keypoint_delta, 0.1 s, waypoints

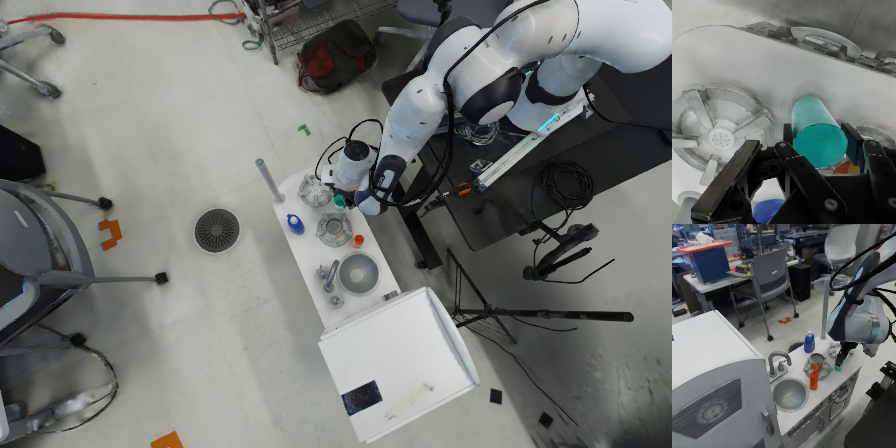R 21 1197 387, -11 99 -10, 66 0 -75, 49. Camera 1256, 0 97 24, 100 0 0

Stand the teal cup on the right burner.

R471451530527501470473501530
